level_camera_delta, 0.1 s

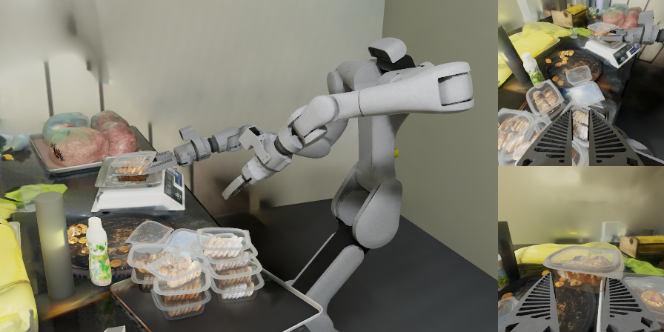R -368 653 1790, -90 19 -38, -39 -1 92, 94. L -51 578 1368, -57 71 43, 60 0 80, 28. Base. Camera 859, 0 34 94, 100 0 0

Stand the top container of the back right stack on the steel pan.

R494505529500505499459 L500500500500500500502 B500500500
